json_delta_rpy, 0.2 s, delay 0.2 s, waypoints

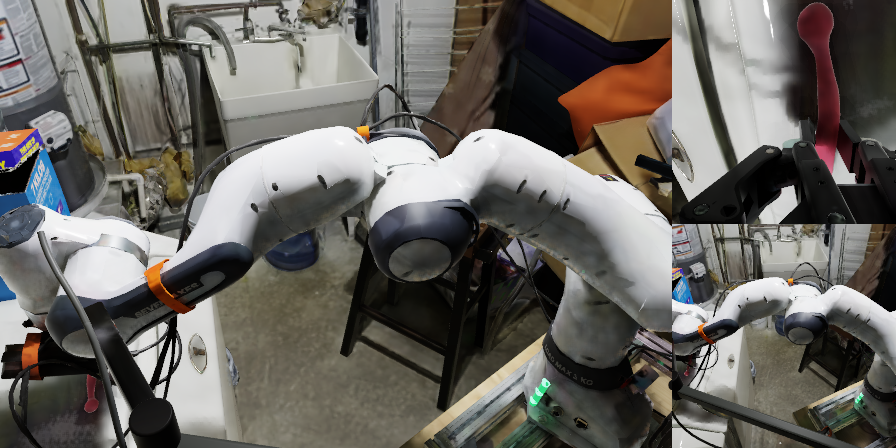R 484 634 25, 16 -5 -99, 51 86 4, 20. Camera -196 648 756, 63 -47 -62, -60 -80 0

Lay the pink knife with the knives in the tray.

{"arm": {"position": {"x": 0.8, "y": -51.5, "z": 92.6}, "rotation": {"roll": -0.3, "pitch": 0.4, "yaw": 0.0}, "grip": 0.00}}
